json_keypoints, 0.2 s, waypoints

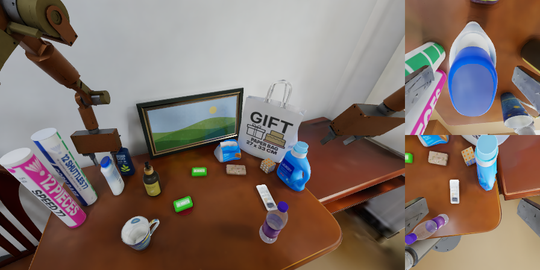R 496 -446 362, 31 16 -94, 13 -98 -13, 84. L 571 421 187, -14 -1 -99, 11 -99 0, 72. Base. Camera 71 2 716, 79 0 -61, 0 -100 0
{"right": {"points": [459.5, -464.9, 474.3, 489.6, -394.6, 368.4, 502.8, -496.5, 355.1]}, "left": {"points": [587.5, 422.9, 305.5, 576.1, 375.2, 186.7, 566.0, 467.0, 186.7]}, "base": [0.0, 0.0, 0.000]}

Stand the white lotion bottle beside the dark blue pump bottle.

{"right": {"points": [459.5, -464.7, 474.1, 489.7, -394.5, 368.1, 503.0, -496.4, 355.0]}, "left": {"points": [587.5, 422.9, 303.5, 576.2, 375.4, 184.6, 566.0, 466.9, 184.6]}}
